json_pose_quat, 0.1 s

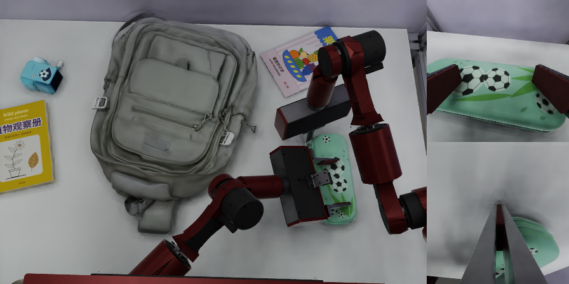R 446 -217 21, -11 -5 -99, 40 -92 1, 0. L 321 -270 58, 19 -87 -46, -98 -21 0, 92. Camera 73 -7 969, 35 1 -94, 3 -100 0
{"right": {"position": [0.446, -0.217, 0.021], "rotation": [0.015, 0.977, 0.203, -0.057], "gripper": 0.000}, "left": {"position": [0.321, -0.270, 0.058], "rotation": [0.327, 0.665, -0.535, 0.405], "gripper": 0.092}}

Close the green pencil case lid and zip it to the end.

{"right": {"position": [0.443, -0.217, 0.021], "rotation": [0.015, 0.977, 0.203, -0.059]}, "left": {"position": [0.319, -0.269, 0.054], "rotation": [0.329, 0.670, -0.534, 0.398]}}
